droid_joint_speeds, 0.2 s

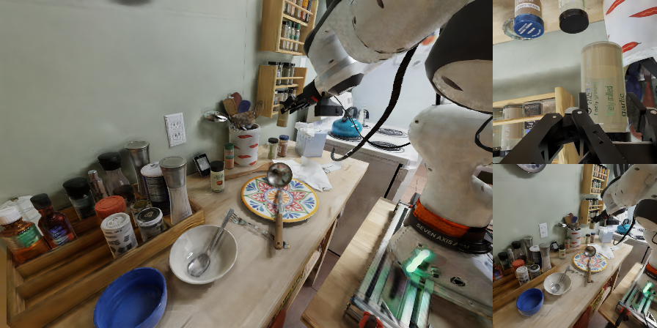R joints 98 61 -110 -153 116 132 -74, 531 -106 257, 79 -7 -61, 16 98 9, 43. Camera 88 565 407, 63 -63 -46, -69 -72 4

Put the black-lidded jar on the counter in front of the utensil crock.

[-0.02, 0.01, 0.36, 0.00, 0.31, 0.01, -0.18, 0.96]
